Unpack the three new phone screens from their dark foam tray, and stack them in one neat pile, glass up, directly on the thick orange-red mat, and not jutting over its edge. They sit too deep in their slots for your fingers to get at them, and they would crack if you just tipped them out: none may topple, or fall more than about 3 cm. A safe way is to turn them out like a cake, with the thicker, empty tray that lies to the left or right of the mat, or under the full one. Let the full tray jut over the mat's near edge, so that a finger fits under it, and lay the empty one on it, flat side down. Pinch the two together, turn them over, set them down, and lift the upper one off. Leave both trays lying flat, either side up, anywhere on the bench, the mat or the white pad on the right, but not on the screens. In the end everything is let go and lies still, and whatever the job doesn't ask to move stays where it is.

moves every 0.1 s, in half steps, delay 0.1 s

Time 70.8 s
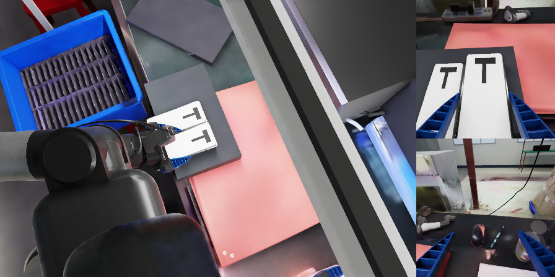C573 R593730230584529547549502413102e478718160 L485754323575561528536499407079e381671291

L504496500
L504496500
L502496501
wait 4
L500502500e499500502
L495504502499500502490e499498508
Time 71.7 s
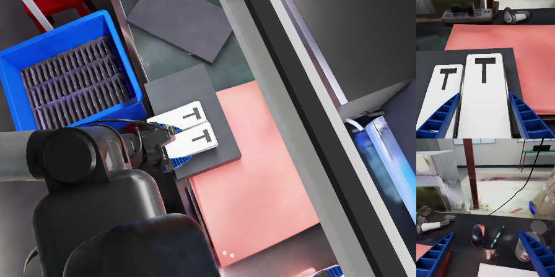C573 R593730230584529547549502413102e478718160 L485753323575560528535499407079e381671291

L491508507500500504490e500494515
L484512513500498504490e499492523
L481512516500498504490e499488530
L479514519501500507490e501486535
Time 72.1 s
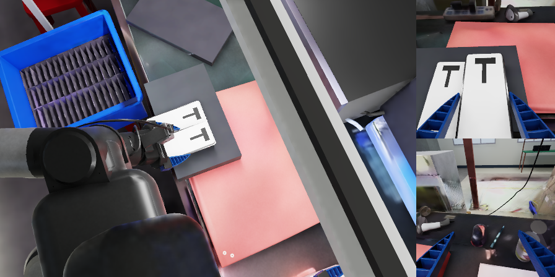C573 R593730230584529547549502413102e478718160 L483755324574562528536499407079e381670295

L479512524501500507490e501484539
L482508527e503484540
L485504526501498503490e504482543
L486502529e506482544
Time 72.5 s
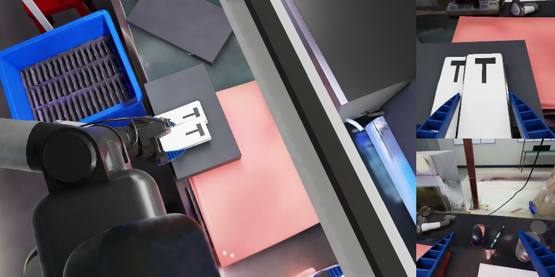C573 R593730230584529547549502413102e478718160 L480756329572564529537500407079e382666303

L489500526503502499490e508482544
L494498526e508484542
L497496523503502499490e510484539
L502492520502502496490e511486535
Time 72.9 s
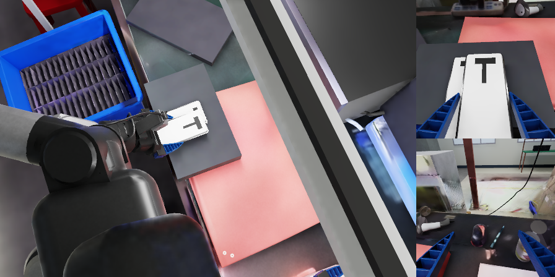C573 R593730230584529547549502413102e478718160 L479756334572563529537499407079e383663311

L502494516502504496490e511488531
L502494512e509490525
L501496509501502498490e508492518
L502498505e504496510
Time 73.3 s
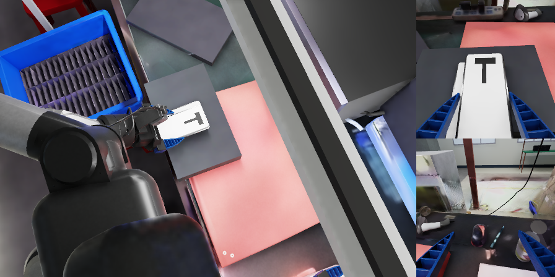C573 R593730230584529547549502413102e478718160 L479754336574561527536498407079e385660317

L498500504e502500505
hold
hold
hold
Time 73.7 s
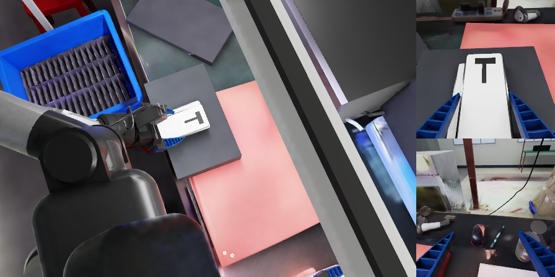C573 R593730230584529547549502413102e478718160 L480754337575561527535498406079e386660319

hold
L494508508e507500516
L487522525e527494555
L487526538e544490583
L492516529e541490569
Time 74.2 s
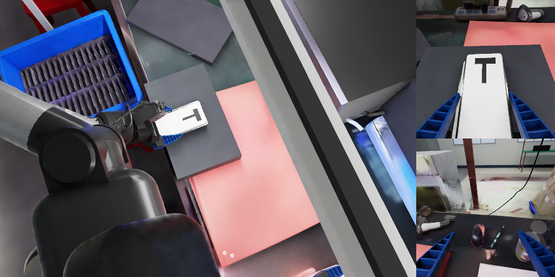C573 R593730230584529547549502413102e478718160 L478756340575560528537498407079e389659324

L497506512e521496533
hold
hold
hold
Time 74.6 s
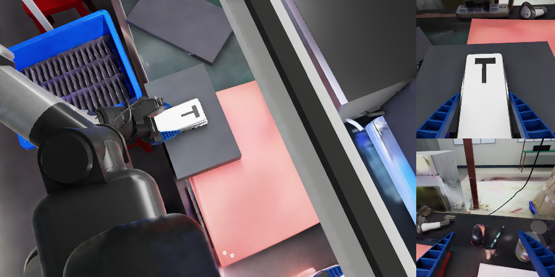C573 R593730230584529547549502413102e478718160 L477758343575561527535499407079e393658332

hold
L502502501
L502506501
L500508500
L501508498
L501508498
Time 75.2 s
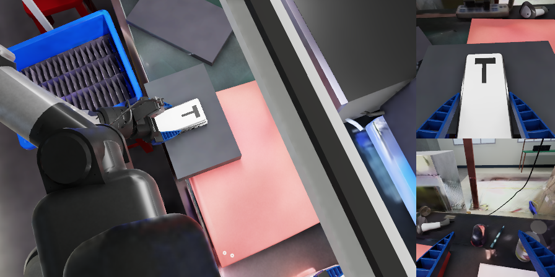C573 R593730230584529547549502413102e478718160 L477759343575560527535499406079e393659332

L500508500
L500508500
L501508498
L501506498
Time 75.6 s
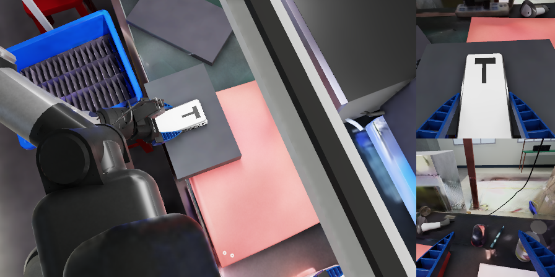C573 R593730230584529547549502413102e478718160 L477760343575560527535499407079e393660331

L500506500
L500506500
L498508499
L500500500
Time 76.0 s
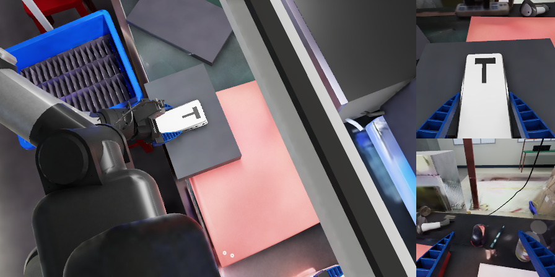C573 R593730230584529547549502413102e478718160 L477761343575560527535499406079e393661331

L500500500
L498500499
hold
hold
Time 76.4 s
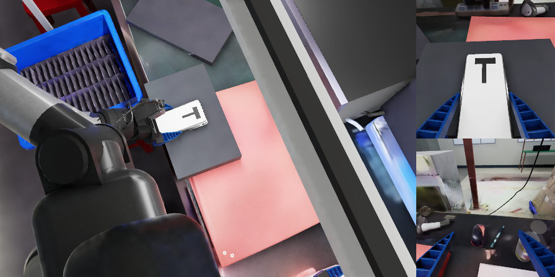C573 R593730230584529547549502413102e478718160 L477761343575560527535499406079e393661331

L498500499500500500516
L498500499500500500516
L498500499500500500512
hold
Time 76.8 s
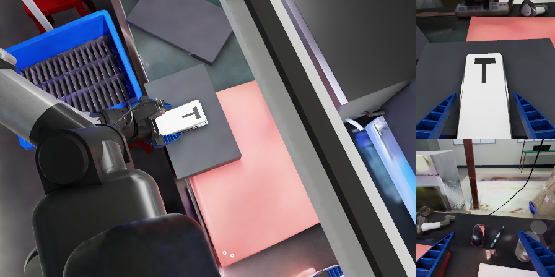C573 R593730230584529547549502413102e478718160 L477761343575560527535499406092e393661331

hold
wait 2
L491470507
L480438511
L468426515
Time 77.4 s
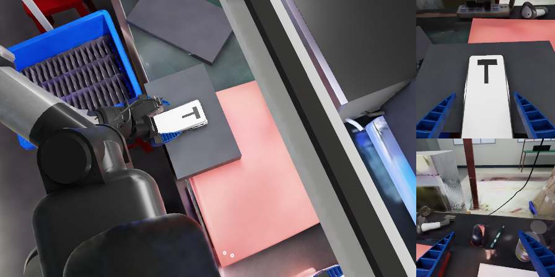C573 R593730230584529547549502413102e478718160 L476757344575560528536498407093e394656332

L460430518
L472462510
L489492500
hold
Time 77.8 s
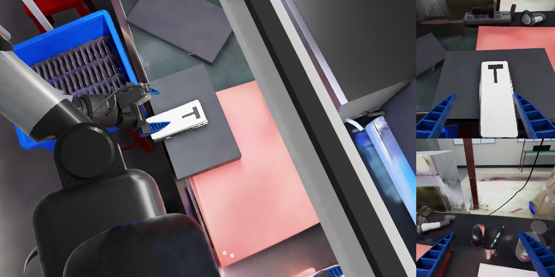C573 R593730230584529547549502413102e478718160 L470746347575560528535499407093e398641335

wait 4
L500498506504500500500e498502499
L489500521515502500500e493508495
L475504539527504503500e485516489
L460508555540506503500e479526483
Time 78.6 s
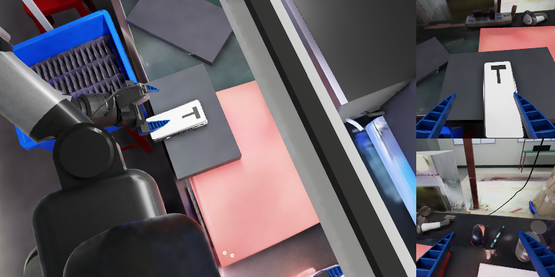C573 R593730230584529547549502413102e478718160 L469746350575558531534506406093e397643334

L451508560552508506500e476538479
L443514554559510509500e474548479
L441516543560512512500e473558476
L442522526561514514500e477566473
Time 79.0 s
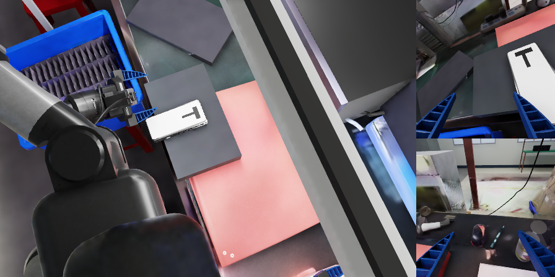C573 R593730230584529547549502413102e478718160 L458747361576547546525544414093e393651330

L449528507563518515500e480576475
L461536484563522515500e488584476
L477538462559524516500e495586476
L491540444555526514500e503584477
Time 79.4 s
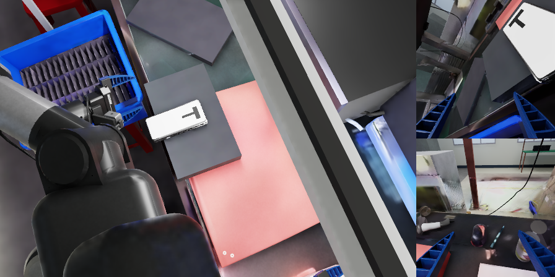C573 R593730230584529547549502413102e478718160 L449753361579532553507581442093e389666325

L504538432550528510500e508584480
L514534424545528506500e516580483
L521528424542528504500e519572484
L524522427536526502500e521560487
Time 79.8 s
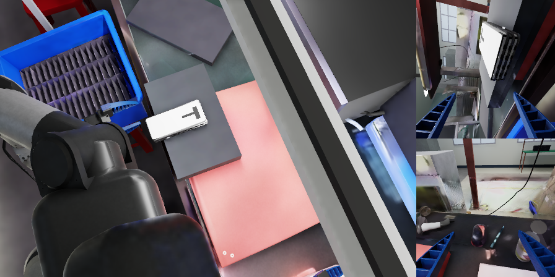C573 R593730230584529547549502413102e478718160 L450759347587519546492597475093e391682321

L522516437529520499500e519548491
L518512451520516499500e516536493
L512506470511510500500e510520498
L504502491e503508499
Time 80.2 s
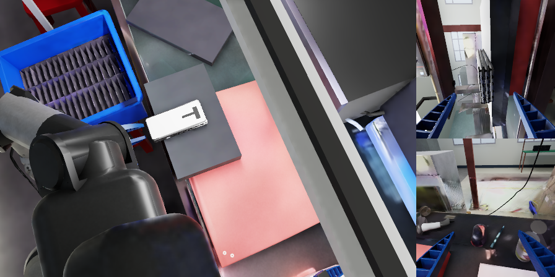C573 R593730230584529547549502413102e478718160 L454762335593511536490599495093e394691319

hold
hold
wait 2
L520504508502500494500e510518498
L558506522507500483500e529546497
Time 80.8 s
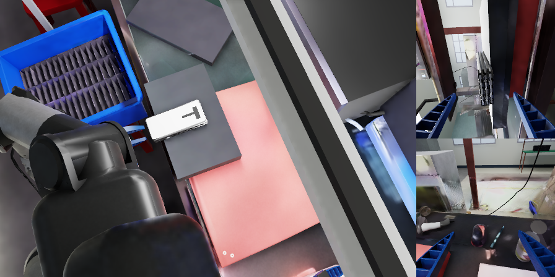C573 R593730230584529547549502413102e478718160 L455762335593510535490599497093e395692319

L571502527507500479500e536552497
L543500516505500489500e522528500
L509500504
hold
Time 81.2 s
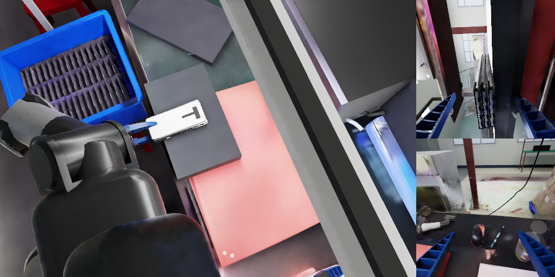C573 R593730230584529547549502413102e478718160 L464762338594500535500600500093e400699318

hold
hold
L500500500500500500460
L500500500500500500460
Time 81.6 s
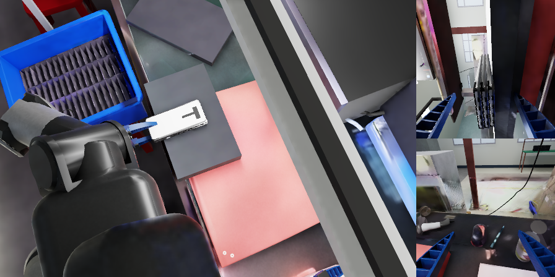C573 R593730230584529547549502413102e478718160 L464763338594500535500600500086e400699318

L500500500500500500460
L500500500500500500460
L500500500500500500460
L500500500500500500468
